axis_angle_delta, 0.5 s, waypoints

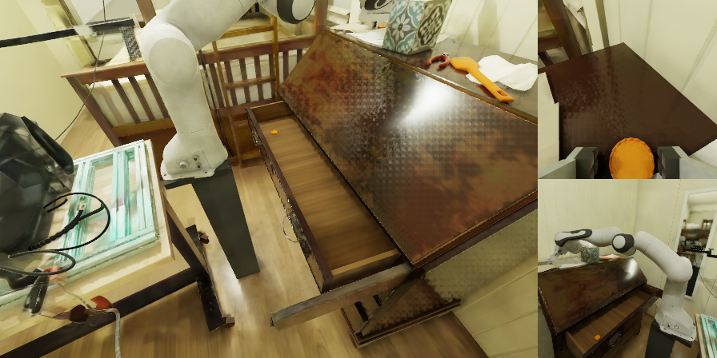R 832 289 532, 33 55 -77, 85 -52 -1, 43. Camera 64 -644 772, 15 70 -70, 95 -30 -9

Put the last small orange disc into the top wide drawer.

position: 0.3 0.1 -0.2; rotation: 0.12 -0.99 -0.04 1.0; gripper: 4.2
